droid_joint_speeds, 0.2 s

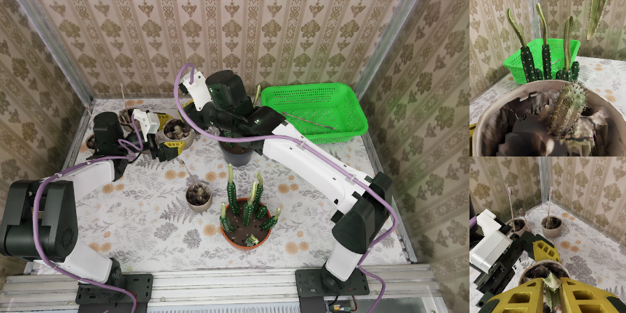R joints 45 102 101 -23 -6 0, 370 91 340, 57 71 -41, 77 -64 -4, 10. L joints -3 94 49 32 65 13, 385 134 223, 37 -93 -10, -93 -37 -1, 83. Camera -91 -12 840, 54 -3 -84, -3 -100 2

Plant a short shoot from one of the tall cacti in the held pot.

[0.02, 0.05, -0.02, 0.07, -0.01, 0.00, 0.94, 0.00, 0.00, 0.00, 0.00, 0.00, 0.00, 0.22]
